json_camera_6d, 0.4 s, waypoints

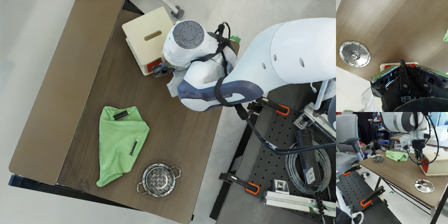R 3 -137 1103, -13 11 99, -89 43 -16, 0. Camera 1102, 0 -21 -98
{"arm": {"position": [0.003, -0.137, 1.103], "rotation": [0.440, 0.897, -0.043, -0.889, 0.429, -0.160], "gripper": 0.000}}

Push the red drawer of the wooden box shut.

{"arm": {"position": [-0.003, -0.143, 1.104], "rotation": [0.452, 0.891, -0.041, -0.880, 0.439, -0.180], "gripper": 0.000}}
